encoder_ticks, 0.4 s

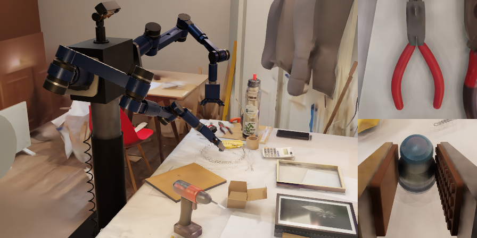R joints -18 87 -73 -151 -38 -113, 495 114 43, 48 52 -71, 74 -67 0, 21. L joints 18 5 -109 82 -63 41, 352 463 71, 0 0 -100, 97 26 0, 74. Camera 935 -1677 852, -32 88 -34, 94 34 0
1844,3040,1213,329,1620,763,21,2251,2107,813,2986,1328,2519,74

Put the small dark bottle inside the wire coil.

1823,3050,1232,307,1632,765,0,2251,2107,813,2986,1328,2519,75
